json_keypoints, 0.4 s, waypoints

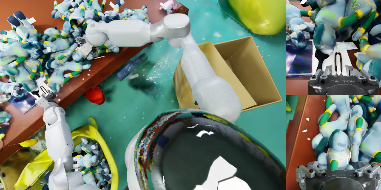R 732 -114 418, 56 18 -81, 79 17 58, 101. L 775 247 281, 85 -3 -52, -4 -100 -1, 35. Camera 99 20 1233, 20 -21 -96, -71 -70 0
{"right": {"points": [665.1, -135.5, 515.3, 683.9, -123.8, 382.7, 780.0, -103.5, 453.3]}, "left": {"points": [672.4, 250.1, 343.2, 773.6, 219.2, 280.4, 775.8, 274.0, 280.9]}}

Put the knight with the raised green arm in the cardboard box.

{"right": {"points": [692.1, -127.2, 481.4, 710.8, -115.5, 348.9, 806.9, -95.2, 419.4]}, "left": {"points": [649.7, 257.7, 402.8, 735.8, 208.7, 329.4, 749.7, 263.3, 330.9]}}
